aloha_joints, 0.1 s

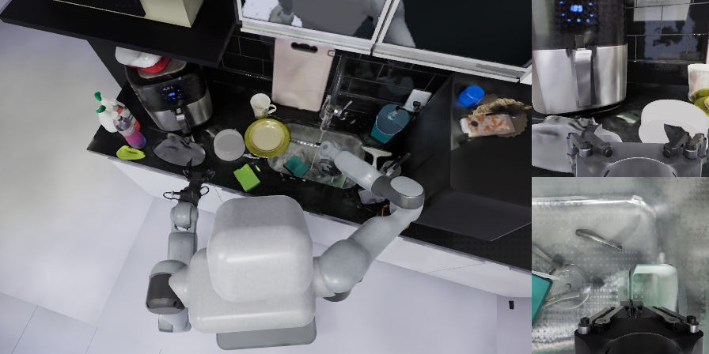R joints 7 36 -68 79 145 -25 63, 494 -389 -87, 6 -21 -97, -43 -89 17, 3. L joints 75 -77 -31 -116 -9 28 4, 532 216 105, 95 -13 -27, -13 -99 0, 89. Camera -40 -47 1248, 38 -1 -92, -6 -100 -2
[1.302, -1.344, -0.548, -2.025, -0.154, 0.489, 0.070, 1.00, 0.121, 0.635, -1.194, 1.379, 2.527, -0.433, 1.105, 0.03]

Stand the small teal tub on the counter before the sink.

[1.302, -1.344, -0.548, -2.025, -0.154, 0.489, 0.070, 1.00, 0.136, 0.623, -1.188, 1.400, 2.542, -0.437, 1.129, 0.00]
